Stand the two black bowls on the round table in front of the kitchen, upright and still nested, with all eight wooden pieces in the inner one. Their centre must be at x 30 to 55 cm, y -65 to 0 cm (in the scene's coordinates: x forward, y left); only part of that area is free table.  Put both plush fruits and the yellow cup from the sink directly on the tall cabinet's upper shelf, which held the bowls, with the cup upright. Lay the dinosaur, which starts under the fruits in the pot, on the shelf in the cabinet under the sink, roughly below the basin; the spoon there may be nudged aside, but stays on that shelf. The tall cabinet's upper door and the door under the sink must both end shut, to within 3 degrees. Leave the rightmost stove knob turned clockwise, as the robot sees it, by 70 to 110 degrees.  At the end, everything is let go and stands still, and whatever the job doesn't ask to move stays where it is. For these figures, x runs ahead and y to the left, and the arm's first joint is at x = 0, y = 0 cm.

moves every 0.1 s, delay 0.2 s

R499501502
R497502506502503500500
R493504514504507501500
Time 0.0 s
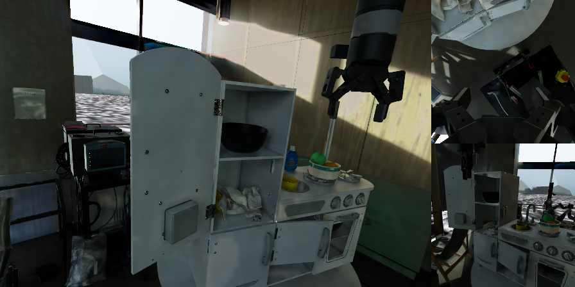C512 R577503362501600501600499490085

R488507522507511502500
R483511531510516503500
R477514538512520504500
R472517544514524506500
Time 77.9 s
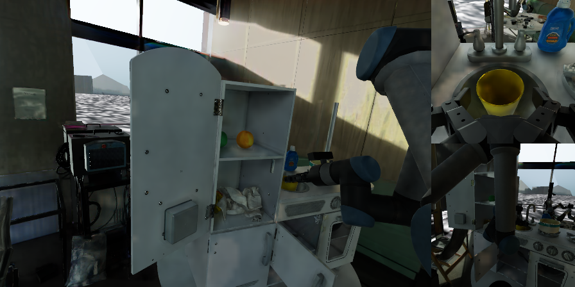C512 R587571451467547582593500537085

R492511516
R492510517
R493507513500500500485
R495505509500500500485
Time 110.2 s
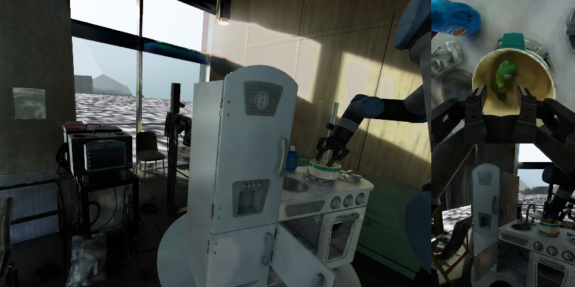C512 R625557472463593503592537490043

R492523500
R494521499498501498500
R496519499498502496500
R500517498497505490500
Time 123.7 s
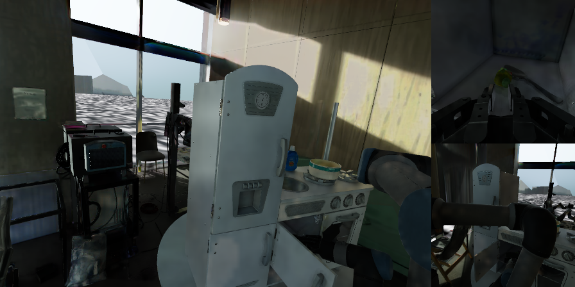C512 R593630439436528571574500567020

R503495500
R503495501
R502496501
R502496501
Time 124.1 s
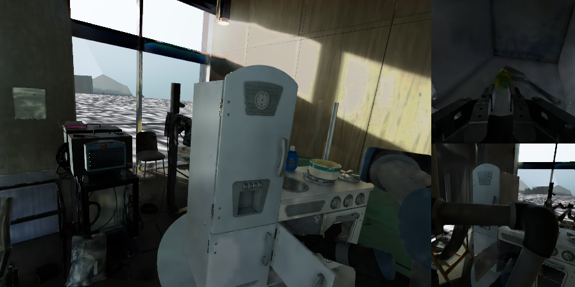C512 R593630439436528571574500567020

R501497501
R501498500
hold
hold
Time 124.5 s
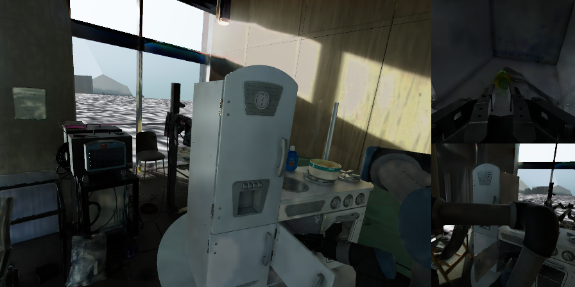C512 R594629439436527571574500567020

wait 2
R499499500498501500500
R497492499496503499500
R495482497491507497500
R492470492487511494500
R490458483482514491500
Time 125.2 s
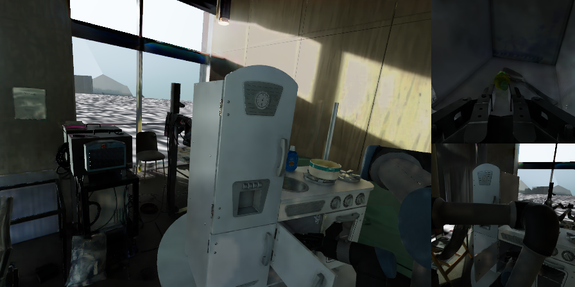C512 R594627439437529572575500566020

R489448471479518489500
R490440456477520486500
R493435440476522484500
R497433426477522483500
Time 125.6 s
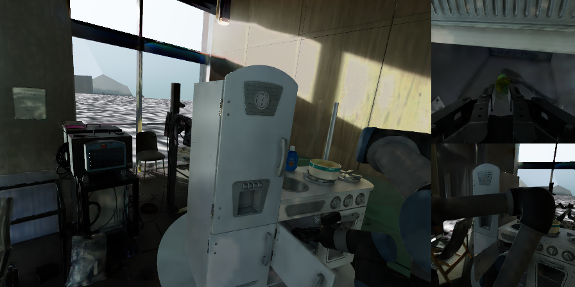C512 R592617435449544574583503556020

R501434417478521482500
R504439415481519483500
R507447422485516485500
R507460437489512488500
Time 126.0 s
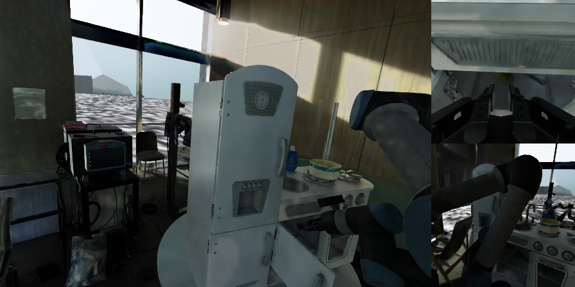C512 R591601418470564571592500540020

R505474457493508492500
R503485474496505495500
R501493486498503498500
R500497494
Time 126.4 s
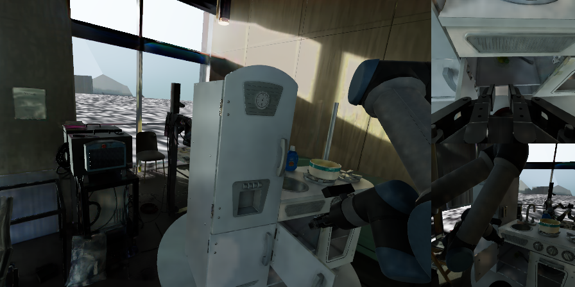C512 R592592404482572567595494531020

R500499497
hold
R496501498498500500500
R487503494495499500500
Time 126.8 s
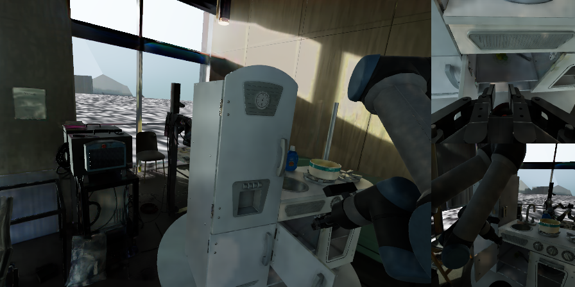C512 R593591402484572567595494530020

R475505487491497501500
R462508478487496501500
R452509469483495500500
R447509461481495499500
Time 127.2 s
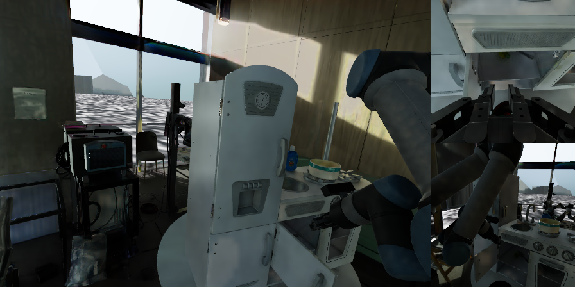C512 R589592400483575563595495531020

R448508456481495497500
R454506457483495496500
R465504464487496496500
R477503475491497497500
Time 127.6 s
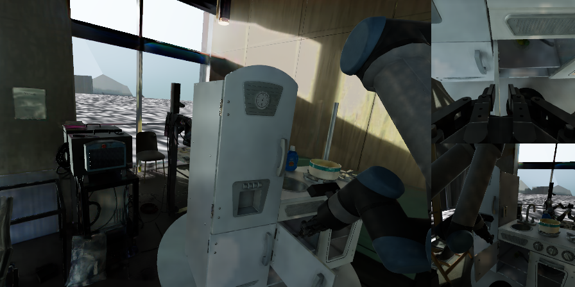C512 R577594391481584551594499535020

R487502486495498498500
R493501493
R497501497
hold
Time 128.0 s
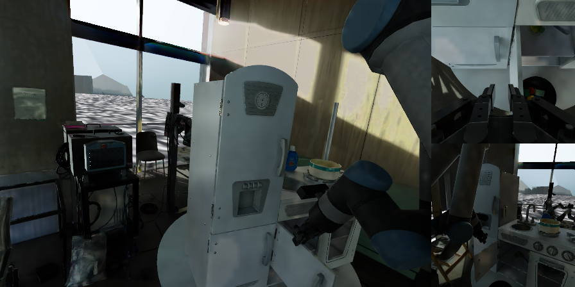C512 R571594385483588544593500538020

hold
hold
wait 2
R501506502500500500480
R502512502500500500480
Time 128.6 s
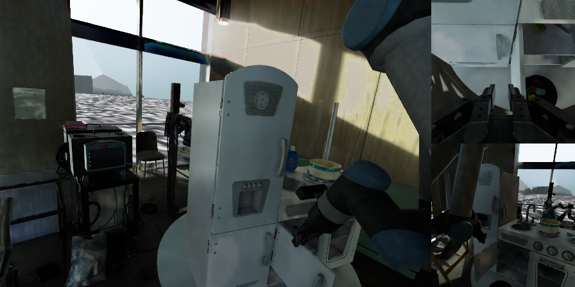C512 R571594385483588543593500538020

R503518502500500500480
R503517501
R504519501500500501494
R505520502
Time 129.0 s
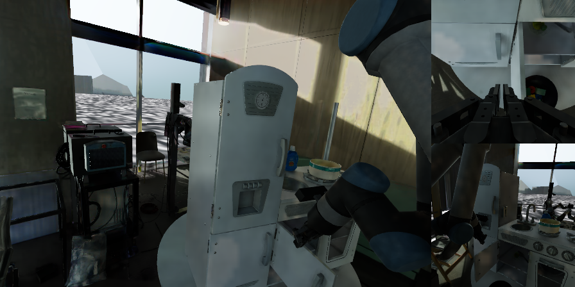C512 R571597385483588544593499538001

R507521502
R506517502
R510514503
R514511504
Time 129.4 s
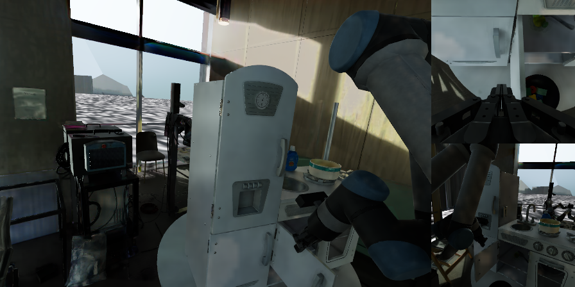C512 R572601386482588544593500538001

R518509505
R521507506
R523505507
R523503507
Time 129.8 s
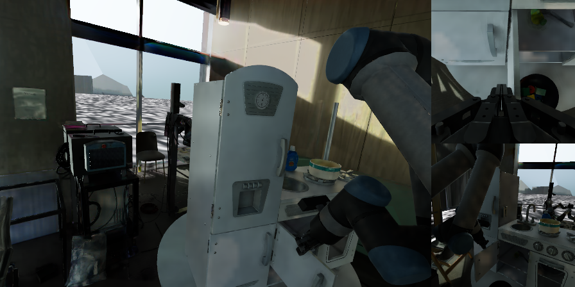C512 R576604387482588544592500538001

R519502505
R518502506
R518501507
R519501508
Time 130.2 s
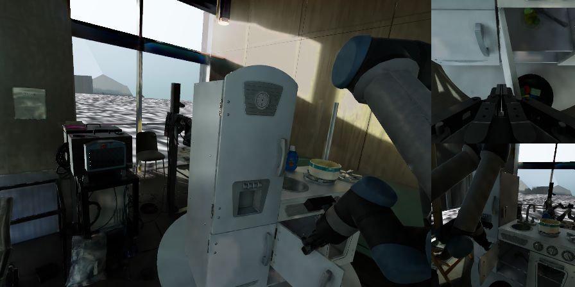C512 R581604389482588544592500538001

R516501506
R516501508
R517500509
R518500512
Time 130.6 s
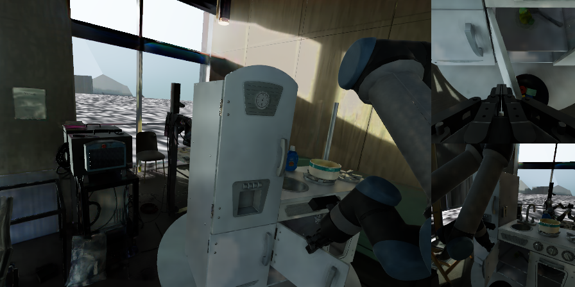C512 R585604391482588544592500538001

R515500510
R515500512
R515500514
R516499516
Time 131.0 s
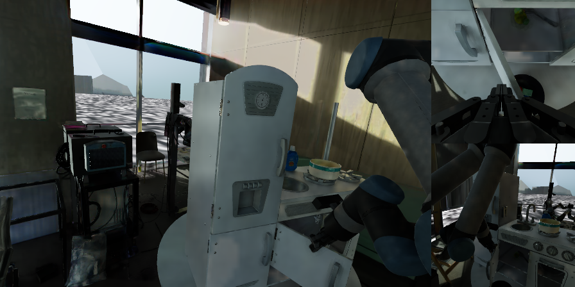C512 R588605393482588543592500538001

R513499513
R513499515501500500499
R513499516502500500499
R514499518
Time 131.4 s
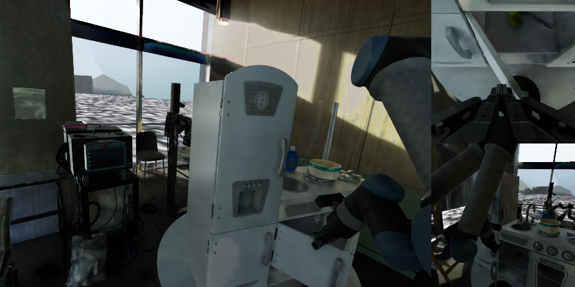C512 R592605397482588543592500538001

R512499515
R511499516502500501499
R511500517
R511500519503500501499
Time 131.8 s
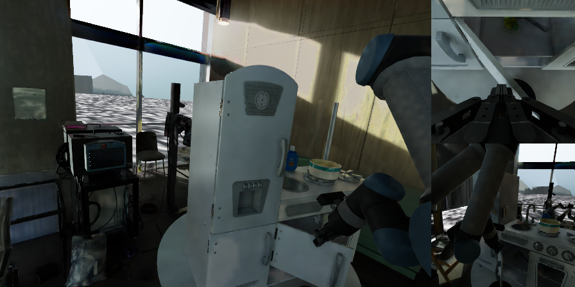C512 R594605400482588544592500538001

R509500516
R509499518
R508500519
R508500520502500501499
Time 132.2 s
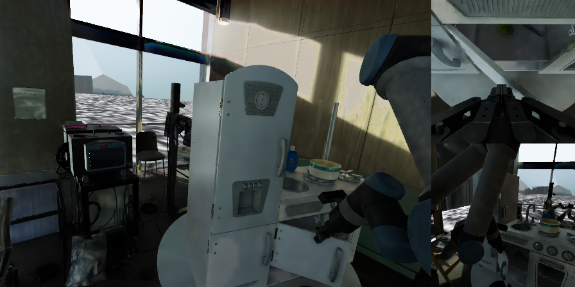C512 R597604404481587546592500538001

R507500517
R506500518
R506500519
R506500521502500501499
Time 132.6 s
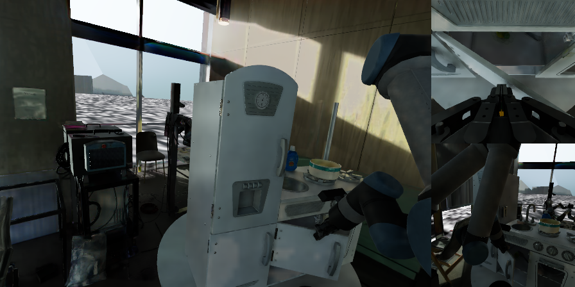C512 R598605409481586547592500538001

R505499518
R504499520
R503499521502500501499
R503499523
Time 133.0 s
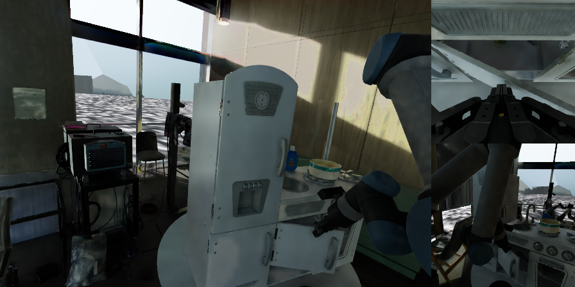C512 R599605413480585548592500538001

R502499519
R501499519502501501499
R499499520
R499499517
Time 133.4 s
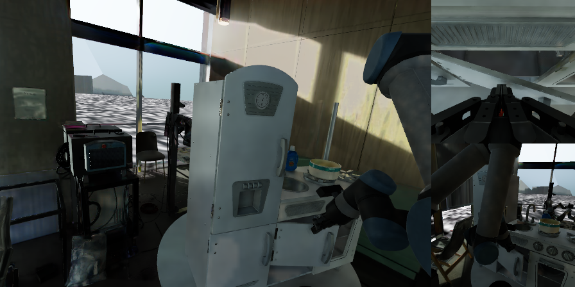C512 R600605418480585549592500538001

R498500516
R497500515502500500499
R497500515
R497500515
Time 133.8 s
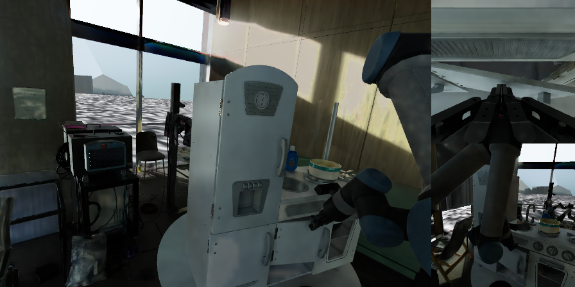C512 R599604422479584550593500538001

R497501515
R497502515501500501499
R497502511
R498502507
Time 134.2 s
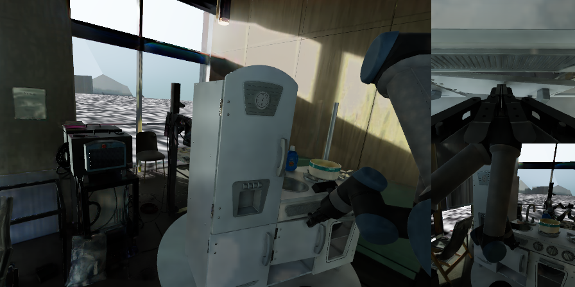C512 R599604426479583552593499538001

R500498500500500501525
R502494493500500500525
R503492491500500500525
R504488488500500500525
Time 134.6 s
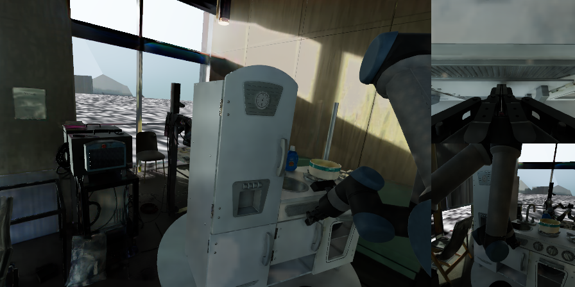C512 R598604428479583552593500538001

R505485487500500500511
R505485488
R505484487
R506483487
